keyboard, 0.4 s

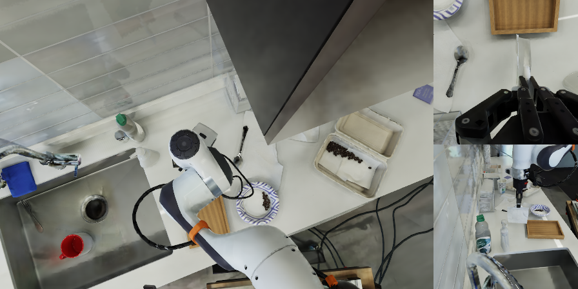R -70 1112 134, 2 100 0, -99 2 -17, 9. Camera 1285, 0 99 17, 100 0 0

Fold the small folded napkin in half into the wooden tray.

> a14 s47 q1 x8
